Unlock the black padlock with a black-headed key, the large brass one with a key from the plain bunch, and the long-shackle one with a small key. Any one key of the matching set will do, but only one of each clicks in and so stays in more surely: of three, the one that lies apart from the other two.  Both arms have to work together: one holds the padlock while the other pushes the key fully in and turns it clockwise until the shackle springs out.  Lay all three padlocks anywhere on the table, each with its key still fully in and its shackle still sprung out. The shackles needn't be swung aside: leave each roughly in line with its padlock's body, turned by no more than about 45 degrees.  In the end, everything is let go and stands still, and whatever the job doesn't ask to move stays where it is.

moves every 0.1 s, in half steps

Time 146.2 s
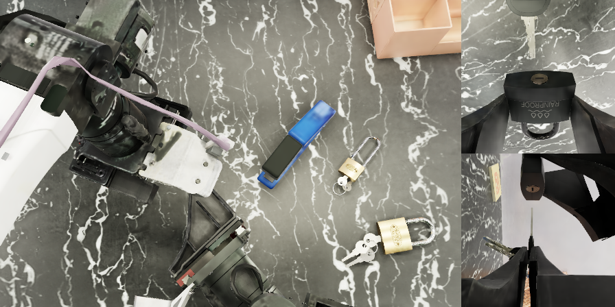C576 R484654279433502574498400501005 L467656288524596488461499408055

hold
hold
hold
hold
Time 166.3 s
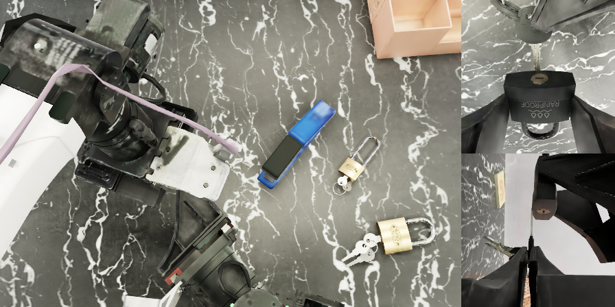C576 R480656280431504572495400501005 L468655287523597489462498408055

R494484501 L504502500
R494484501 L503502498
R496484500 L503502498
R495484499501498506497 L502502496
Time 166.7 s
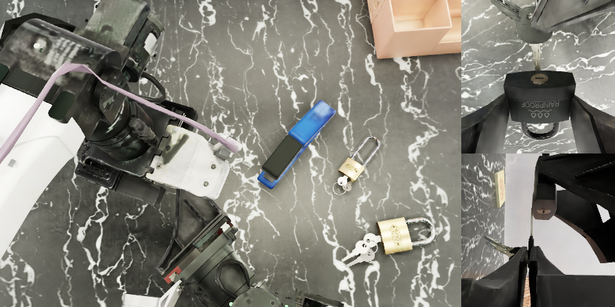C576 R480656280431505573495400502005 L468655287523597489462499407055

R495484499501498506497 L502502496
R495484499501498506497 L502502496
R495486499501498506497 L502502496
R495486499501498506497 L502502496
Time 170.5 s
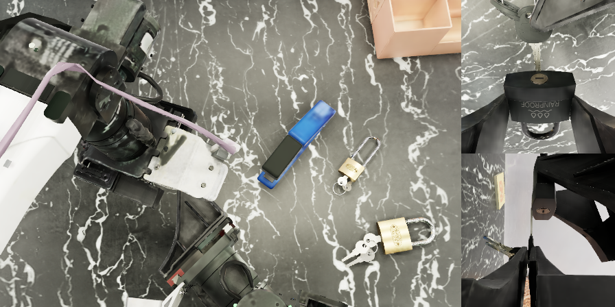C576 R480656279430504571496400502004 L468655287525596488461499408055

R507500512493510504497 L491504480491498505490
R509506511493510500497 L493502481491498505490
R503500510500508500497 L495504487493498504490
R500492507507506500497 L497506490495500503490
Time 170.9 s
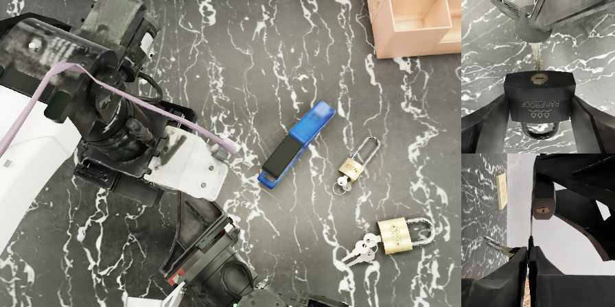C576 R480655279430505571497400504004 L468655287525596488461499408055

R496486505513502502497 L500506500499500503490
R489480502516500504497 L502508508501500502490
R487486498514496501497 L507504517506500499490
R485494495513494499497 L509502520508500498490
R486500496506494499497 L512500521510500497490
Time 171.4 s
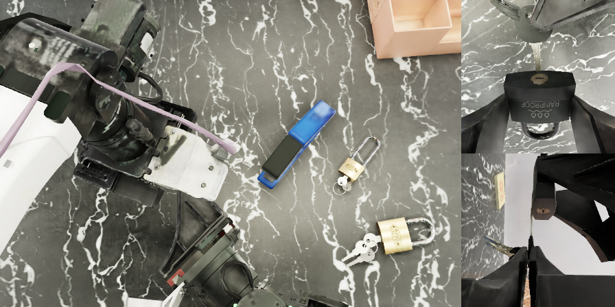C576 R480655279430505571495400502004 L468655287525596488461499408055

R488506495499494498497 L513498522511500496490
R490498499496498505497 L510500517508500498490
R489492502493498508497 L507504512504500500490
R494486506494502510497 L502506499499500503490
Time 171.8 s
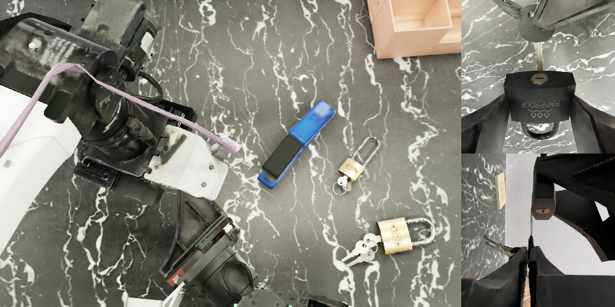C576 R480656279430505571496400503004 L468655287525596489461499408055

R497478511498506513497 L498508489493500504490
R500486512503508505497 L497508483491500505490
R504494514506510499497 L495506475489498504490
R503500512509508495497 L496502477491498505490
R504506514511510491497 L496502477491498505490
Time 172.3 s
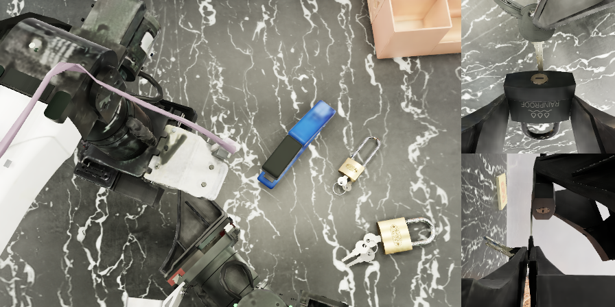C576 R480656279430505571497400503004 L468655287525596489461499408055

R504506514511510491497 L496500477491498505490
R500502512509508495497 L497502483493500504490
R496500509504506500497 L500502488495500503490
R494496506504504502497 L503502494497500502490
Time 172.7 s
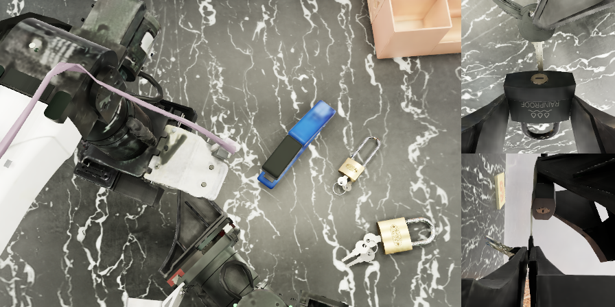C576 R480656279430505571495400502004 L468655287524596489461499408055

R491492505503502505497 L504504500498500501490
R491492505 L504504500
R491492505 L503504498
R491494505 L503504498
R491492505 L505504497
R492492507 L502504496
R492492507 L502504496
R492492507 L502504496
R491492505 L504504495
R493492504 L505502497
R496490505501502506497 L507500496
R498486504501500506497 L509498495
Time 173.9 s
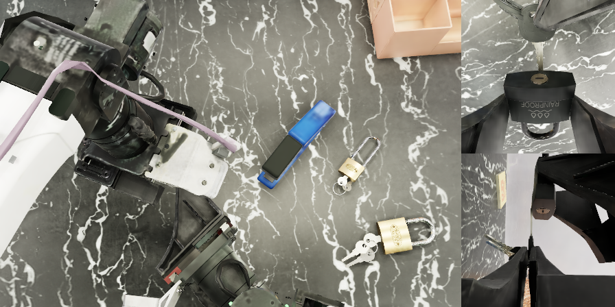C576 R480656280431505572494400502004 L468656288523597489461499408055

R497484502501500506497 L508496493
R496484500501498506497 L508496493
R495484499501498506497 L508496493
R497486499501498506497 L507498492
R497486499501498506497 L507498492
R497486499 L507498492
R497488499 L507498492
R501494497 L503498494
R502500496 L499498494
R504502495 L495498496
R506506494 L490498499
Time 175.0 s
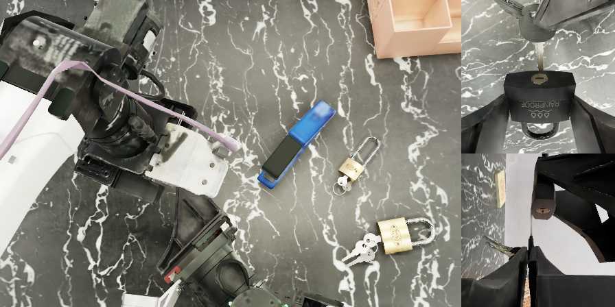C576 R480656280431505572495400502004 L468656288523597490461499408055

R508504493 L486498499
R510504494 L482498501
R510504494 L484498500
R513502495 L485498502
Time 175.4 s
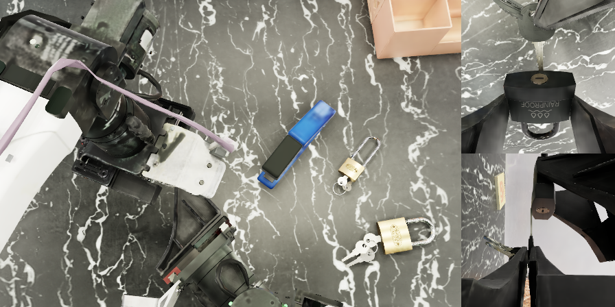C576 R479656280430504572496400502004 L467656288523597489461499408055

R513500495 L483498503
R514498496 L486498504
R514494496 L486498504
R514492496 L489498502
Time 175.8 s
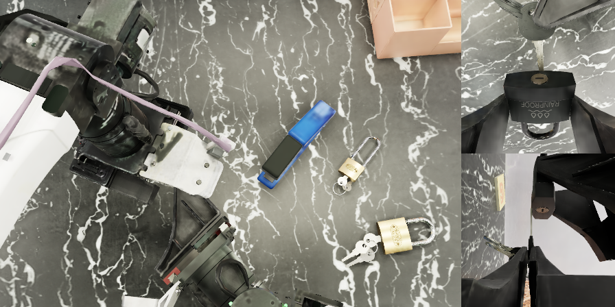C576 R479656280430504571496400502004 L467656288524596488460498408055

R512488497 L492498502
R510488497 L494498501
R508486498 L496498500
R508486498 L496498500
R509486499 L494498501
R509488499 L494498501
R509486499 L494498501
R508486498 L496498500
R508488498 L496498500
R506488499 L494500501
R507490500 L494500501
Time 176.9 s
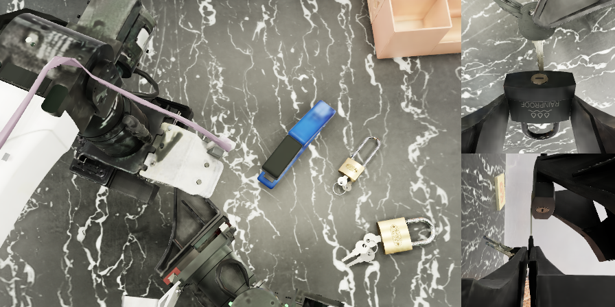C576 R479656280430505571495400502004 L467655288524596488460499408055

R507492500 L494500501
R506492499 L494500501
R503492498 L494502501
R504492500 L494502501
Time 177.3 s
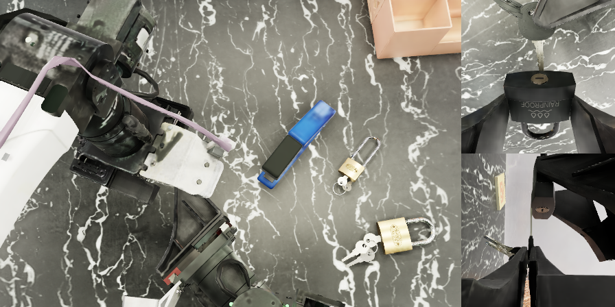C576 R479656280430505571495400502004 L467655288524596488460499408055

R504492500 L494502501
R504492500 L492502502
R502492499 L492502502
R503492501 L492502502
R501492502 L492502502
R501492502 L492502502
R501502502 L492502502
R499512503 L492502502
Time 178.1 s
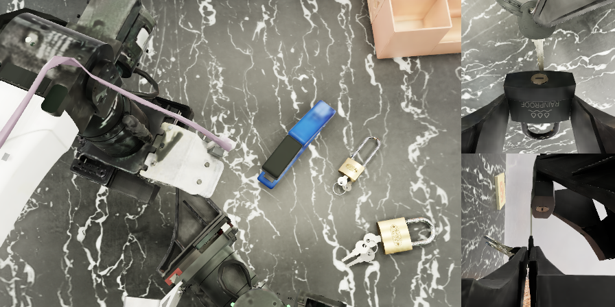C576 R480654280430503571497400501004 L467655288524596488461498408055

R501518502 L492502502
R500546500 L494498501
R500590500492500475497 L497482499505500497490
R500616500489500460497 L502478499507500496490
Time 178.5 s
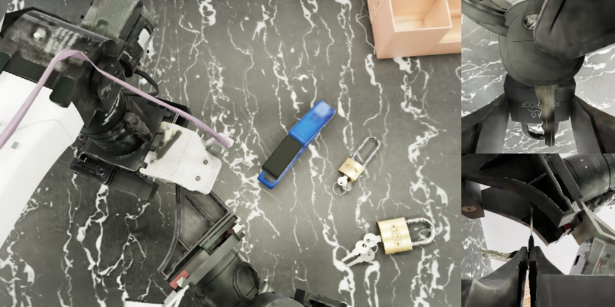C576 R481641279432483571519402494004 L466658288522596486461495408055

R502630499486500455497 L503478498507500496490
R503640498484500449497 L503478498507500496490
R501644497483500447497 L502478496505500497490
R499646498482500446497 L502482496
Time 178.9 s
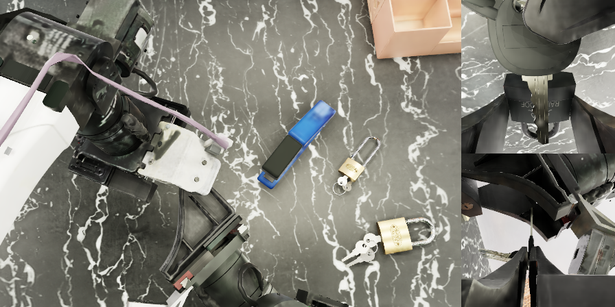C576 R482640279433481572521402493005 L466656289523597488461498408055

R499642498483500447497 L502490496
R502640499483498447497
R499636498483498447497
R497628499483498447497
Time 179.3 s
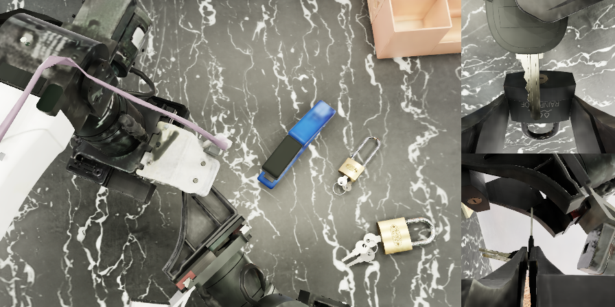C576 R483641279433481572520402493005 L466655288524597489461499408055

R493616500484498449497
R491610501484498449497
R488608503483498447497
R483614503482498446497
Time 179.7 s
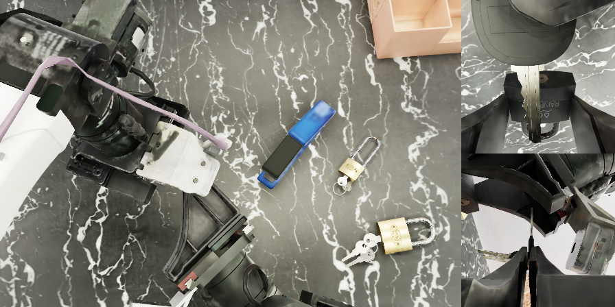C576 R483638279434480572522403493005 L466655288524597489461499408055

R478622506483498443497
R475626505481498444497
R474626506482498446497
R474626506483498447497
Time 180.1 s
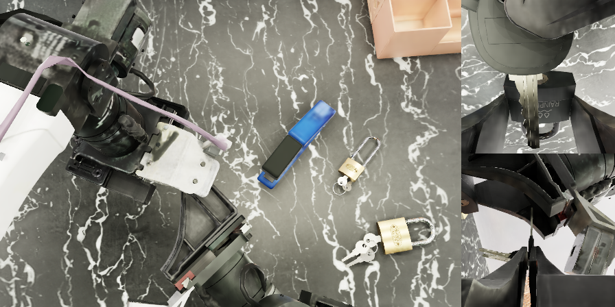C576 R483638279433481572520402493005 L466655288523597488461498408055

R476624507483498447497
R478626506483498447497
R480628505483498447497
R479628503483498447497
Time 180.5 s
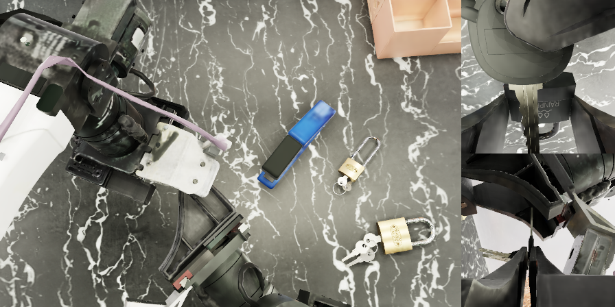C576 R482638279433481572520402493005 L466655288523597488461498408055

R479628503483498447497
R481626504484498449497
R484618505484498452497
R490598503488498459497
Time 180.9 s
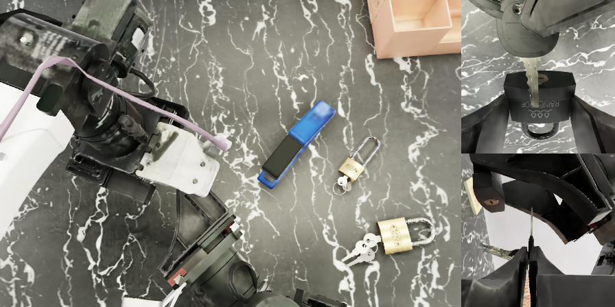C576 R481646280432490573510401496005 L466655288523597488461498408055

R493572500490498467497
R496552498492498475497
R496542498493498481497
R500532500495500484497
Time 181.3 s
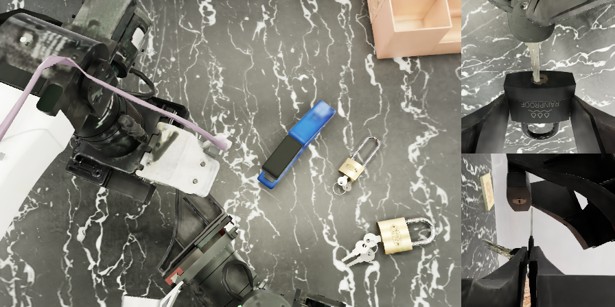C576 R480651280431498572502400499005 L466655288523597488461498408055

R500524500496500489497
R502516499498500492497
R502508499
hold
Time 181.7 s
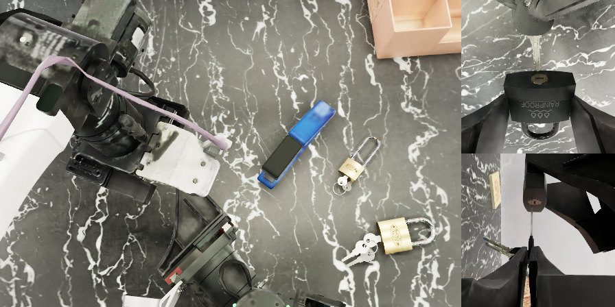C576 R480654280431502572497400501005 L466655288524596489461498408055

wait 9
R500496500
R497496499
R497496499
R497496499
R498496501
R497496499
R497496499
R497496499
R497496499
R498496501
R497496499
R498496501
R498496501
R498496501
R498496501
R498496501
R498496501
R498496501
R498496501
hold
hold
hold
hold
L501500502
L502500503
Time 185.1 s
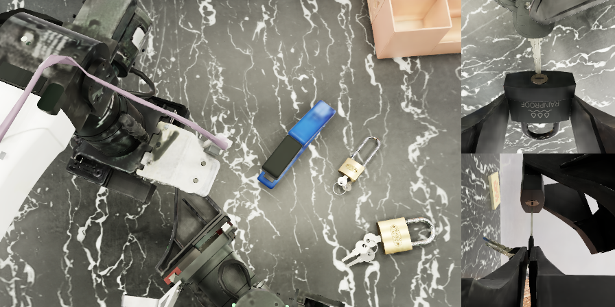C576 R480653280431502572498400500005 L466655288524596488461498408055

L502500503
hold
L502502499
L505502497
L507502496
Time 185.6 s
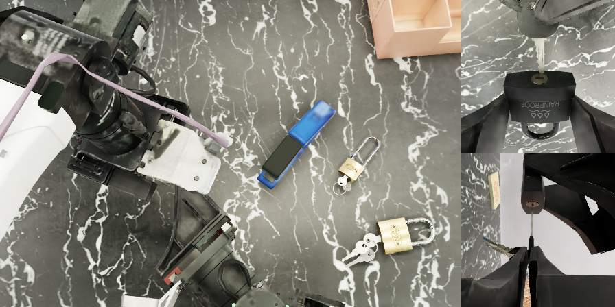C576 R480653280431502572498400500005 L466655289524596489462499408055

L510502494
L512502493
L515502494
L511502496
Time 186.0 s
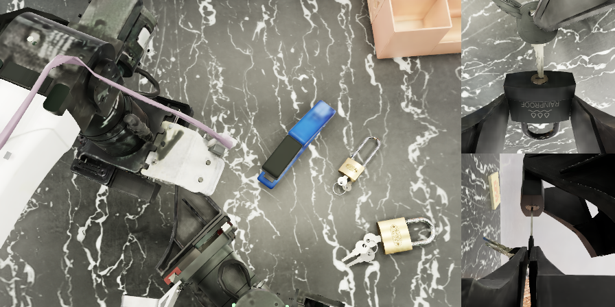C576 R480653280431502572498400500005 L467655288524596488462498408055

L508502498
L506502499
L506502499
L506500499
L504500500
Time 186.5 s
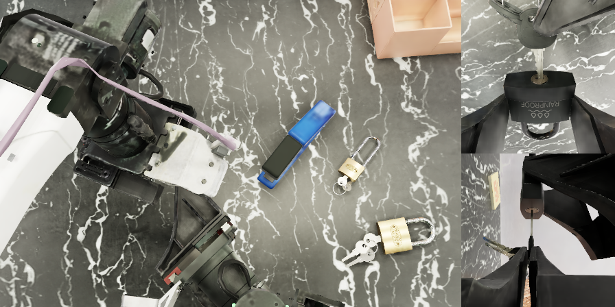C576 R480653280431502572498400500005 L468655288523596488462498408055

hold
hold
R495494496497496506497 L504502507503502498490
R492486493494494510497 L506504515507502496490
R491492492494494506497 L508502518509502495490
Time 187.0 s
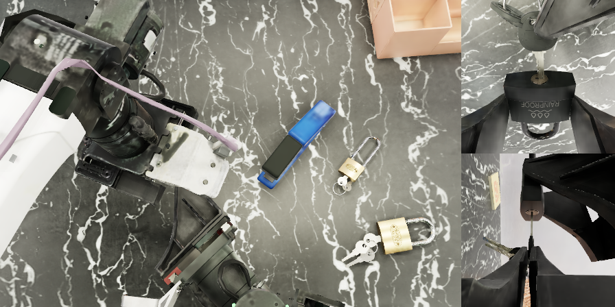C576 R479653280431502572498400501005 L468655288524596488461498408055

R491500492493494504497 L508498518509502495490
R492506493497494499497 L506498515507500496490
R494512494500496496497 L505496513507500496490
R497506499505498497497 L503498505503500498490
R499500503508500498497 L500502496500500500490
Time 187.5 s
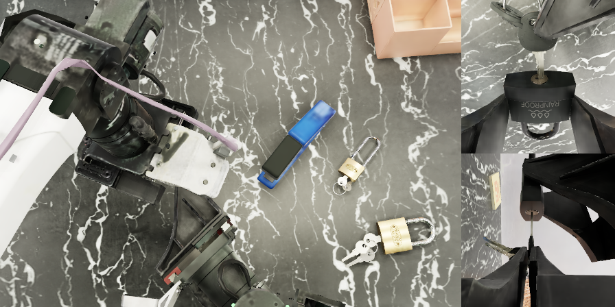C576 R479653280431503572497400501005 L468655288524596488461498408055

R501494506510504501497 L496504489495500503490
R505490509508506507497 L493506481490500503490
R505494509501506506497 L493504481492500502490
R504500507496506505497 L492502479490500503490
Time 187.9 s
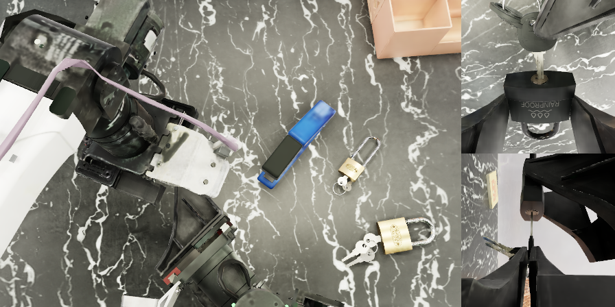C576 R479653280431502572496400498005 L468655288524596488462498408055

R502506503490504503497 L494500482494500501490
R501512502485502502497 L496498486
R497506499487500505497 L500500493498500501490
R494500497491496508497 L503500498502500499490
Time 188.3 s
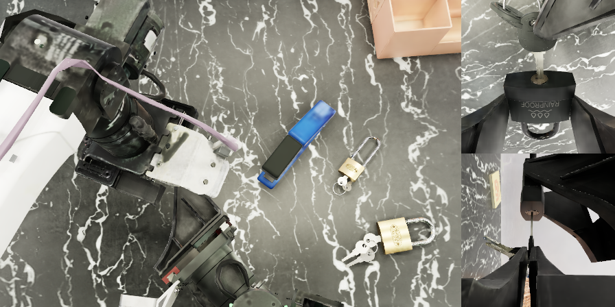C576 R479653280431503573497400501004 L468655288523597488462498408055

R489494493498494508497 L506502506503500498490
R486488492505492509497 L510504513505502497490
R485494490506492503497 L512500516507502496490
R486500492509492499497 L512498516509502495490
